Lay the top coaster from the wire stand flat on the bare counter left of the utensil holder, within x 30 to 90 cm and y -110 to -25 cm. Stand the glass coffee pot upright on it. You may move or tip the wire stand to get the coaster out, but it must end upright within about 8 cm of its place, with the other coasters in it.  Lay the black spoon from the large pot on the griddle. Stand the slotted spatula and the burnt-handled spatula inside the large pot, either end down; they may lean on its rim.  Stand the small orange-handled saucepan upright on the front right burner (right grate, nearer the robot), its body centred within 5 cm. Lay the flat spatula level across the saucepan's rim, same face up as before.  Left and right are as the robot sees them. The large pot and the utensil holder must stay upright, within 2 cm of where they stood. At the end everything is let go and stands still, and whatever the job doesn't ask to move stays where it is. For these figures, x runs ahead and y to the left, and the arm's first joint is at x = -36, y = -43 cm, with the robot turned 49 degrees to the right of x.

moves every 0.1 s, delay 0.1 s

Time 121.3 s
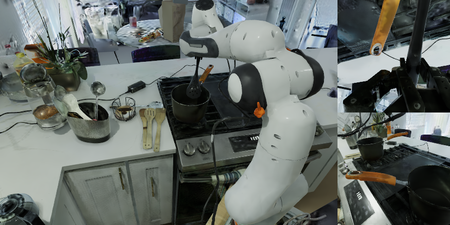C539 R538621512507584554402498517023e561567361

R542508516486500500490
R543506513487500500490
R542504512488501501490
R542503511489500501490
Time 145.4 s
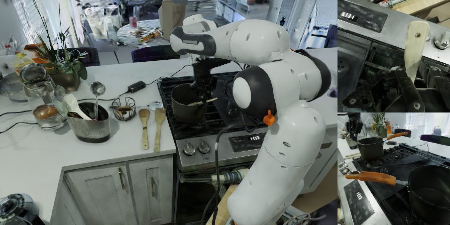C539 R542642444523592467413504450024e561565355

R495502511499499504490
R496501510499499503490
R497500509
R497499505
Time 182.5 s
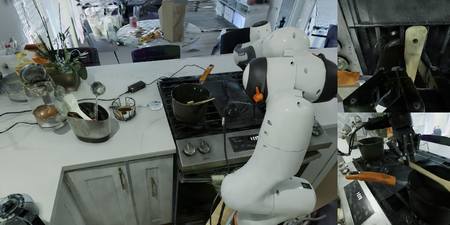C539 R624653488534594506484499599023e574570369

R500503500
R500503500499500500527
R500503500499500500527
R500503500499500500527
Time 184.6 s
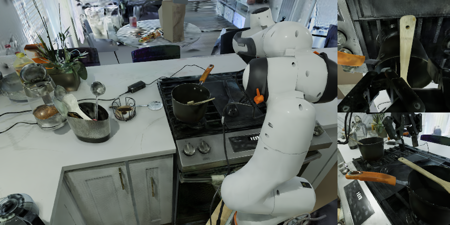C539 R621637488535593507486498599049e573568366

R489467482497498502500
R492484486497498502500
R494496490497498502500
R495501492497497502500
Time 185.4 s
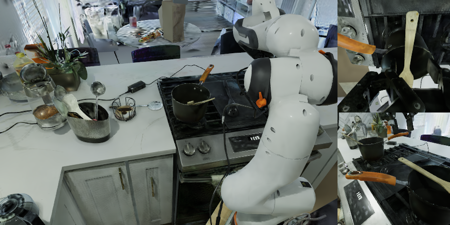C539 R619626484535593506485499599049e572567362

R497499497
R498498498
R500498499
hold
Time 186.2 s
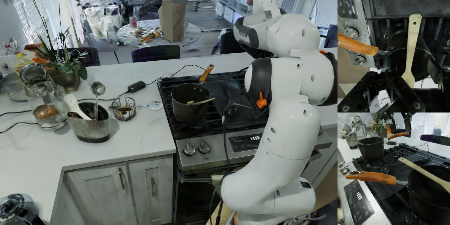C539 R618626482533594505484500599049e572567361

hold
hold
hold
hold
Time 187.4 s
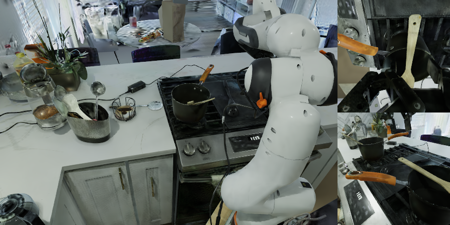C539 R618626482533594505484500599049e572567361

done
